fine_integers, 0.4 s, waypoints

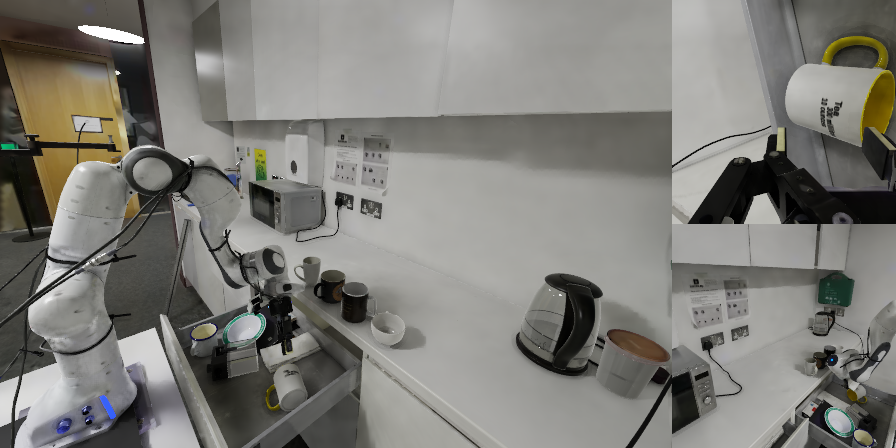R 432 -203 -68, -25 -65 -72, 22 68 -70, 62. Camera 74 -788 571, 64 70 -31, 74 -67 4
43174,-20338,-6790,-4481,-27408,11063,6205

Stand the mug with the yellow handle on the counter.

42109,-22681,-11573,-4429,-27787,10969,6170
